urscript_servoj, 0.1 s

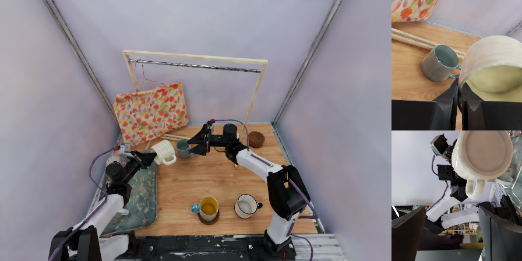R joints 24 106 75 29 -59 87, 357 34 296, 12 99 -3, 1 -3 -100, 69. L joints 4 71 27 43 33 -33, 364 225 224, 88 -48 0, -40 -73 56, 6. Camera -55 1 873, 66 1 -75, -1 -100 -3
servoj([0.4197, 1.8558, 1.3017, 0.5030, -1.0311, 1.5135]) # right
rq_move(60) # right
servoj([0.0783, 1.2319, 0.4765, 0.7501, 0.5794, -0.5819]) # left
rq_move(238) # left

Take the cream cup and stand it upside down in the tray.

servoj([0.4638, 1.8229, 1.2626, 0.5571, -0.9532, 1.5614]) # right
rq_move(57) # right
servoj([0.0526, 1.2742, 0.4751, 1.0661, 0.5460, -0.6730]) # left
rq_move(255) # left
